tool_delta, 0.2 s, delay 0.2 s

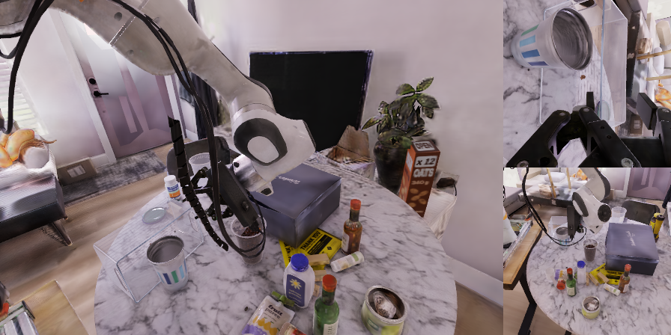R -184 373 513, -84 54 9, -49 -81 32, 50. Camera 579, -4 47 88, 100 9 0

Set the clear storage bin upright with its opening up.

R480495507489505496499
